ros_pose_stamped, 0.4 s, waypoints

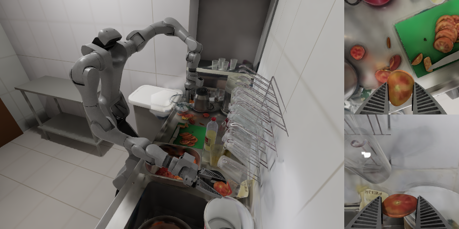R 707 -338 207, 98 -5 -20, -5 -100 1, 68. L 390 340 220, -1 -1 -100, -37 -93 1, 48. Camera 656 -802 878, -28 77 -56, 94 34 0
right_pose: {position: {x: 0.7074, y: -0.3377, z: 0.2073}, orientation: {x: 0.776, y: -0.016, z: 0.631, w: 0.018}}
right_gripper: {position: 0.0683}
left_pose: {position: {x: 0.3897, y: 0.3395, z: 0.2202}, orientation: {x: 0.982, y: -0.189, z: -0.002, w: 0.004}}
left_gripper: {position: 0.0476}

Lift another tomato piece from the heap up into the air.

right_pose: {position: {x: 0.7351, y: -0.3900, z: 0.2100}, orientation: {x: 0.775, y: -0.051, z: 0.629, w: 0.045}}
right_gripper: {position: 0.0622}
left_pose: {position: {x: 0.3903, y: 0.3408, z: 0.2206}, orientation: {x: 0.982, y: -0.191, z: -0.001, w: 0.002}}
left_gripper: {position: 0.0458}
